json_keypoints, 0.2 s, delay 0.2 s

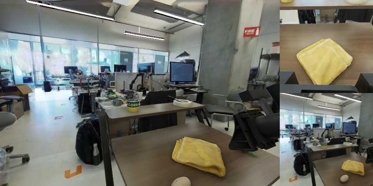R 557 43 117, 83 -1 -56, -1 -100 -1, 38. Camera 361 471 342, 90 -40 -18, -40 -92 3
{"arm": {"points": [456.9, 44.2, 183.5, 556.9, 72.1, 116.7, 556.1, 14.5, 116.4]}}

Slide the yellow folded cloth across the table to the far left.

{"arm": {"points": [492.6, 57.3, 133.8, 594.3, 82.2, 68.3, 591.9, 24.2, 68.2]}}
